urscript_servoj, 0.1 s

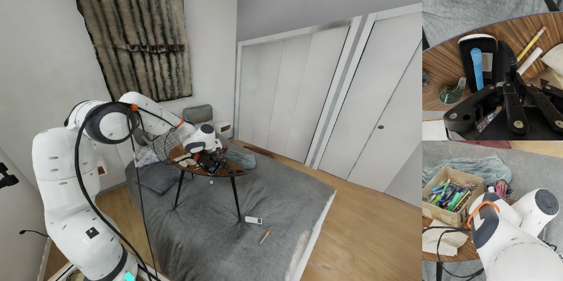R joints -3 12 -9 -122 40 149 -41, 642 -98 88, 43 23 -88, -3 97 24, 10. Camera -80 -462 614, 83 38 -41, 41 -91 -1
servoj([-0.0575, 0.2108, -0.1574, -2.1319, 0.6976, 2.6022, -0.7165])
rq_move(227)

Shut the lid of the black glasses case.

servoj([-0.1825, 0.3148, -0.1357, -1.9868, 0.8951, 2.3644, -0.8489])
rq_move(255)
